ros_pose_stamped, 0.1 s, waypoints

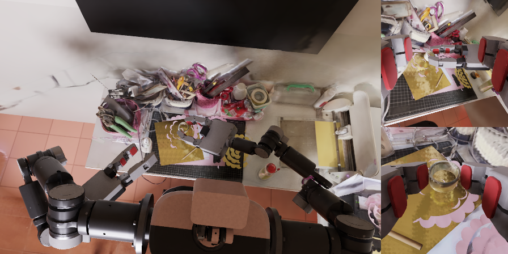R 436 118 54, 35 74 -57, 91 -40 3, 51. L 258 252 230, 79 -56 -24, -36 -75 55, 106. Camera 6 58 1296, 33 2 -94, 11 -99 1
right_pose: {position: {x: 0.4364, y: 0.1181, z: 0.0542}, orientation: {x: -0.738, y: -0.489, z: -0.396, w: 0.242}}
right_gripper: {position: 0.0507}
left_pose: {position: {x: 0.2581, y: 0.2524, z: 0.2300}, orientation: {x: 0.788, y: -0.004, z: 0.504, w: 0.354}}
left_gripper: {position: 0.1060}

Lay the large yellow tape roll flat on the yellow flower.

right_pose: {position: {x: 0.4362, y: 0.1201, z: 0.0462}, orientation: {x: -0.739, y: -0.489, z: -0.397, w: 0.239}}
right_gripper: {position: 0.0501}
left_pose: {position: {x: 0.2600, y: 0.2547, z: 0.2298}, orientation: {x: 0.787, y: -0.004, z: 0.506, w: 0.353}}
left_gripper: {position: 0.1052}
